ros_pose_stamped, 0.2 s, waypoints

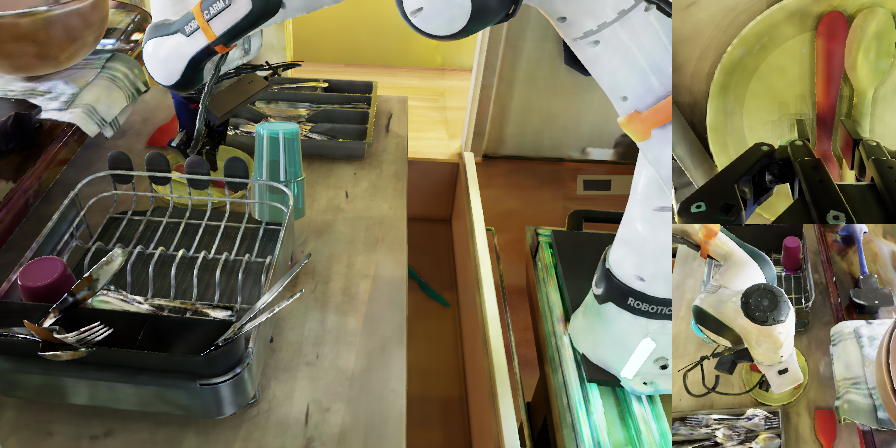R 673 -267 25, 0 0 -100, 42 91 0, 25. Camera 339 601 636, 9 -77 -63, -99 -11 0
pose: {position: {x: 0.6726, y: -0.2667, z: 0.0249}, orientation: {x: -0.213, y: -0.977, z: -0.001, w: 0.003}}
gripper: {position: 0.0250}

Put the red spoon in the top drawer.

pose: {position: {x: 0.6749, y: -0.2679, z: 0.0090}, orientation: {x: -0.210, y: -0.978, z: 0.000, w: -0.001}}
gripper: {position: 0.0247}
